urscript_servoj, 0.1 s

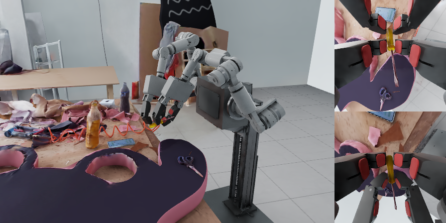R joints 69 98 102 81 20 55 77, 510 -70 156, 31 31 -90, -88 -25 -40, 3. L joints -61 106 6 -72 -128 78 -12, 476 -20 181, 43 -16 -89, -89 -24 -39, 16. Torso joints 575. Base. Head 0 36. Camera 1038 1458 831, -36 -87 -34, -92 38 0
servoj([1.2052, 1.7119, 1.7726, 1.4112, 0.3448, 0.9630, 1.3482]) # right
rq_move(249) # right
servoj([-1.0715, 1.8420, 0.1040, -1.2603, -2.2302, 1.3556, -0.2083]) # left
rq_move(216) # left
set_torso([0.575])
set_base([0.000, 0.000, 0.0000])
set_head([-0.0001, 0.6199])

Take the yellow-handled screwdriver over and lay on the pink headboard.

servoj([1.2056, 1.7062, 1.7702, 1.4161, 0.3462, 0.9598, 1.3430]) # right
rq_move(255) # right
servoj([-1.0696, 1.8409, 0.1043, -1.2608, -2.2302, 1.3561, -0.2017]) # left
rq_move(249) # left
set_head([-0.0001, 0.6180])
